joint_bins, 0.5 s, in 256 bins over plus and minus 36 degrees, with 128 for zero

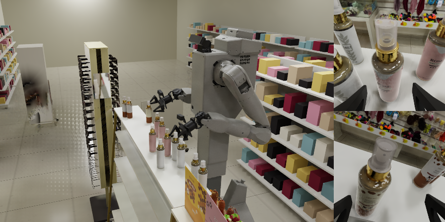R joints 41 -16 -4 148 3 -38 1, 369 -247 109, 93 2 -36, 13 -95 30, 89. L joints -32 8 1 -143 16 42 -21, 404 270 99, 91 18 -38, 19 -98 0, 56. Camera 959 1704 822, -32 -88 -34, -94 34 0

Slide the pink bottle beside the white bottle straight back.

128 128 128 128 128 128 128 253 146 137 132 140 142 132 127 86
